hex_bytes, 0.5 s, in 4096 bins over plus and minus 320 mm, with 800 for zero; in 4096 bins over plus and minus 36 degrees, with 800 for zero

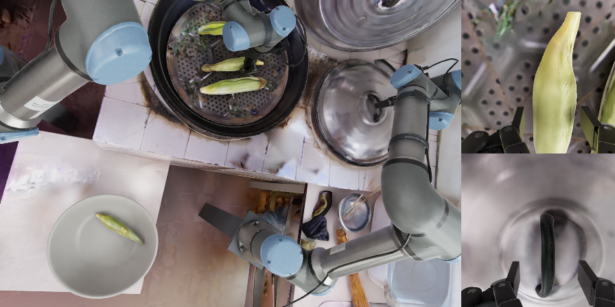R 926 891 266, 1 100 0, 95 -1 30, 59. L 362 987 406, -3 100 -1, 27 0 -96, 57. Camera 1030, 31 95 6, 95 -31 0

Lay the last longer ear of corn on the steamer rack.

8028026148047F580100064796A5EF7EE8399135B0
